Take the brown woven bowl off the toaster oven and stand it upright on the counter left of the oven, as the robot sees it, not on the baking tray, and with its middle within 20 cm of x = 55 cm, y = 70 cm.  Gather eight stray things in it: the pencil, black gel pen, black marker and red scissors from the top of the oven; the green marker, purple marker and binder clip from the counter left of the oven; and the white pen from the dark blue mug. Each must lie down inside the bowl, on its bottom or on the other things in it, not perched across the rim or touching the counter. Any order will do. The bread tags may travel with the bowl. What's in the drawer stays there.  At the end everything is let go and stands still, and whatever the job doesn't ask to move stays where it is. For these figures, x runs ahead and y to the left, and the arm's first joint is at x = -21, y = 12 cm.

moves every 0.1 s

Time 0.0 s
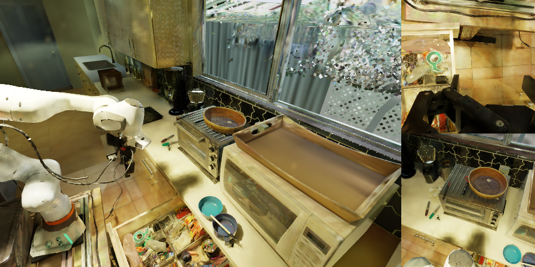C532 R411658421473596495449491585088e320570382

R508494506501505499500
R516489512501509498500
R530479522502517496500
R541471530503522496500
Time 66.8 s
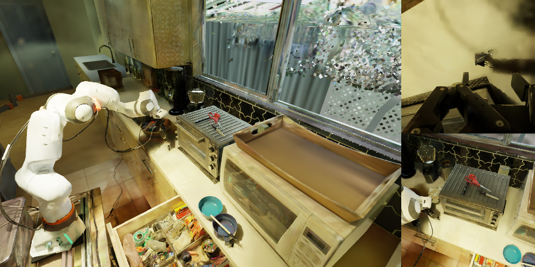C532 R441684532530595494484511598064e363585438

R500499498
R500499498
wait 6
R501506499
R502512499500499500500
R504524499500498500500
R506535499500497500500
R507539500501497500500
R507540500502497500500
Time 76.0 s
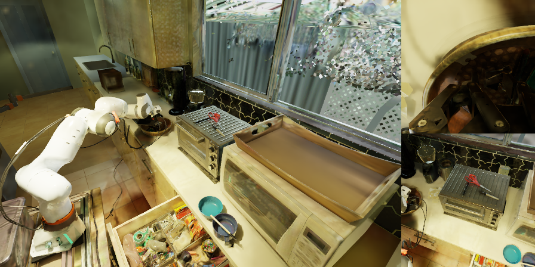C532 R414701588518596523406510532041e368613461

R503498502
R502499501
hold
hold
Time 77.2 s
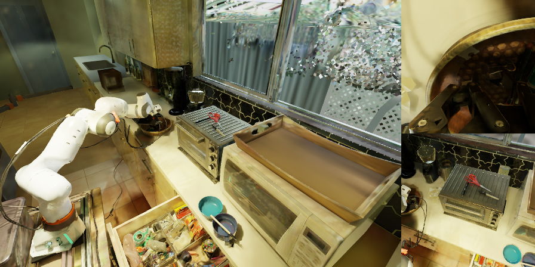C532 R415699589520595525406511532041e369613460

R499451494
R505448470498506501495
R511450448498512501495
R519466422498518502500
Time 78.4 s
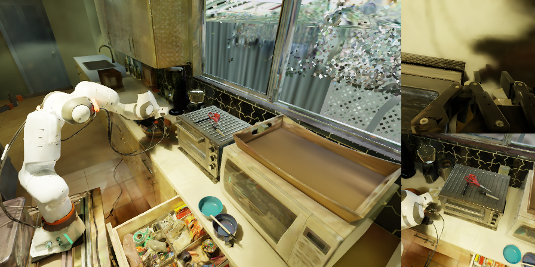C532 R442681534531594512437511577036e364581430

R514495392503526502500
R515495394503526502500
R515495396503526502500
R516495397503526501500
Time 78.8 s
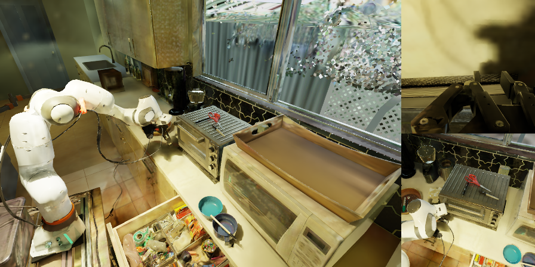C532 R452680506532595505459509591036e361574418

R516495399503525501500
R516496401503525501500
R517496403503525501500
R519496405503526501500
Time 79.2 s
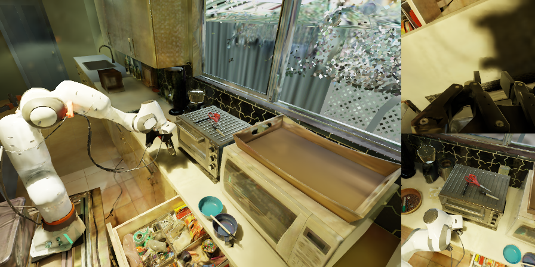C532 R463678478532595499483507598036e358571409

R521496407503526501500
R524497409503526501500
R526498411503525501500
R528498413502525501500
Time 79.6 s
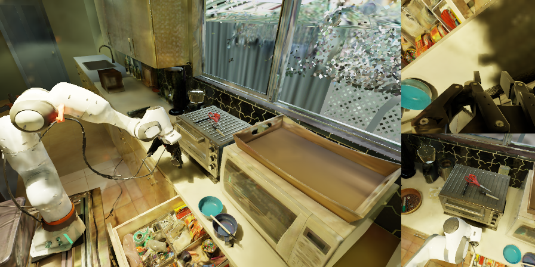C532 R475677451532595492509505599036e358570403

R530498415502525502500
R534497419503526502500
R539497422503526502500
R543500425503526503500
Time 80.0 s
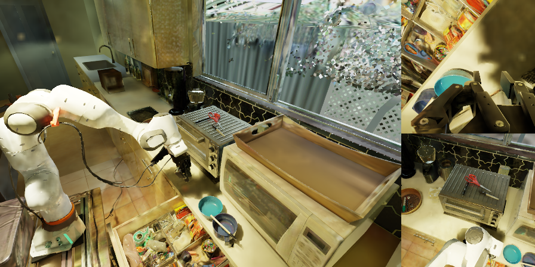C532 R486675425531594487533503594036e361571401

R547502427503526503500
R551503429502526504500
R553503430502526504500
R554503433502526504500
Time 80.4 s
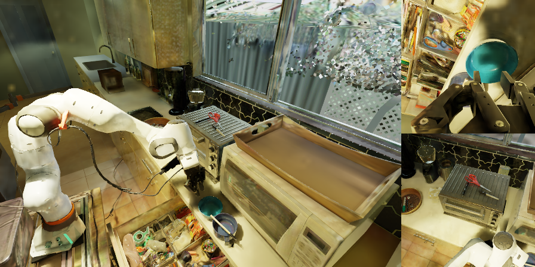C532 R501674402526595481555501584036e371575402

R554503435503525503500
R549504443503522503500
R543504451503520503500
R533504465502515503500
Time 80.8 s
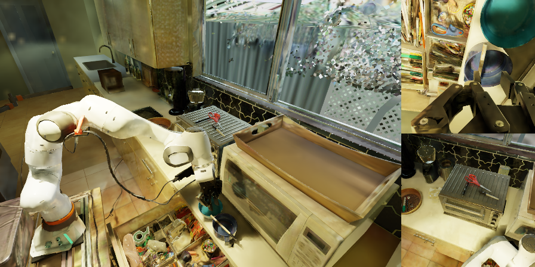C532 R515674383522595478571501571036e384582404

R525503475502512503500
R515502488502508502500
R507501496503506502500
R501501500503504502500
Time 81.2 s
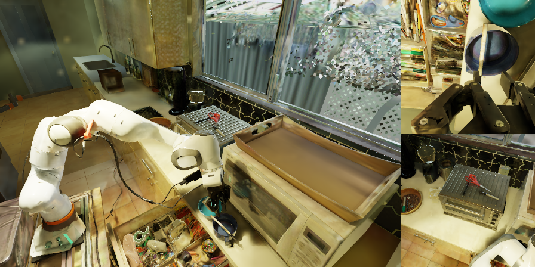C532 R521674378520595476575501566036e390587404

R497500501503503502500
R496500501503503502500
R495501501503503503500
R496501500503502502500
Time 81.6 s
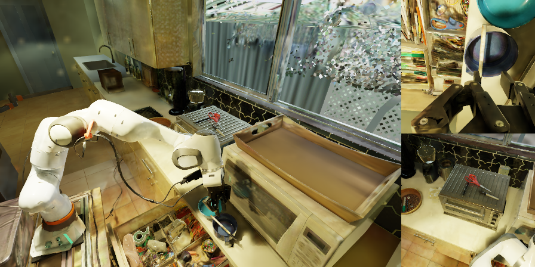C532 R520674379518596477576501565036e391587404

R498501500
hold
hold
hold
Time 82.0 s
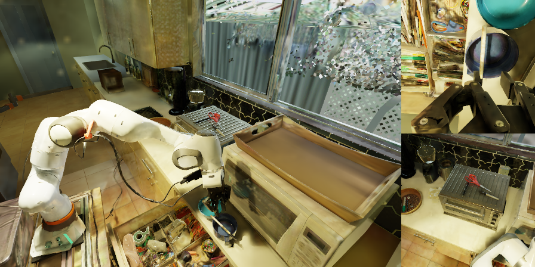C532 R520675379518596478577501564036e391587404

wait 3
R501506500
R502513499500498500500
R504525498500497500500
R506534497500496500500
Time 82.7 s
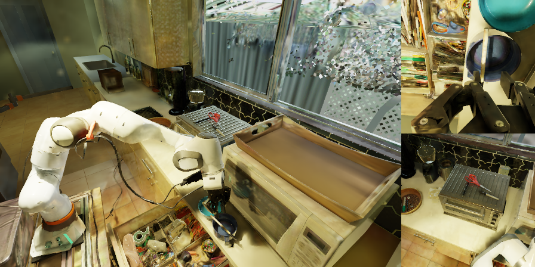C532 R520678378516596478576502565036e392589404

R507536496500496499500
R507536496500497498500
R505531497500498498500
R504526498
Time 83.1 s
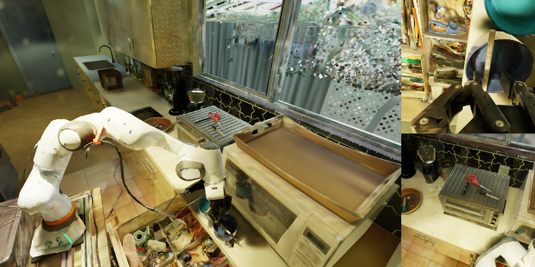C532 R522688376516596478575503566036e396592404

R502518500
R502513501501499498500
R501509501501499497500
R502507502501499497500
